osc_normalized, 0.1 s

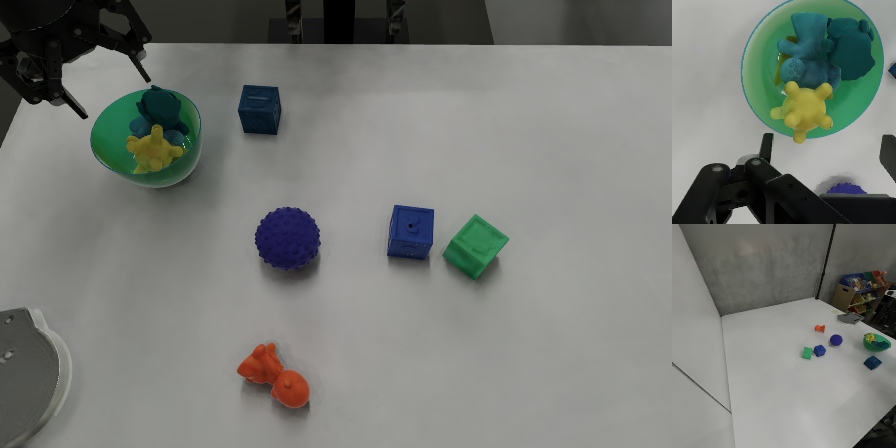R 545 -293 179, 0 14 -99, -55 83 11, 78. Camera 911 -43 556, -46 1 -89, 2 100 0

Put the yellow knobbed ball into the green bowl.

[0.000, -0.002, 0.002, 0.000, 0.000, 0.000, -0.79]
